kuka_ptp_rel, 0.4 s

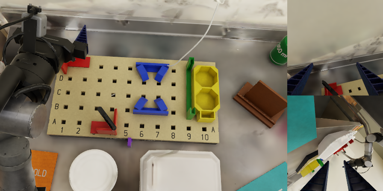R joints 45 -50 -18 -99 -135 79 10, 117 -286 98, 32 85 -42, -62 52 58, 36. L joints -23 12 11 -128 17 69 93, 538 211 275, 95 -16 -26, -18 -98 -2, 103. Camera 149 13 857, 34 -2 -94, 5 -100 3

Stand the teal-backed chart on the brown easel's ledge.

R: PTP_REL {A1 9.82, A2 9.03, A3 -2.63, A4 0.29, A5 -9.04, A6 -6.04, A7 9.75}
